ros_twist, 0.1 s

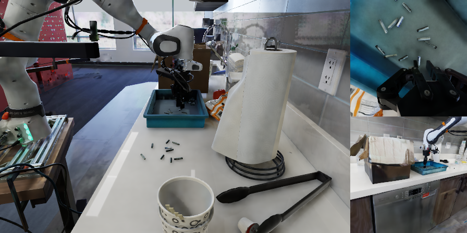R 648 -44 29, -3 0 -100, -39 92 1, 26. Camera 383 -968 380, 23 89 -39, 97 -25 0

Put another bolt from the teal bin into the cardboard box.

twist: {linear: {x: -0.001, y: 0.000, z: -0.020}, angular: {x: 0.01, y: 0.02, z: 0.02}}
gripper: {position: 0.026}
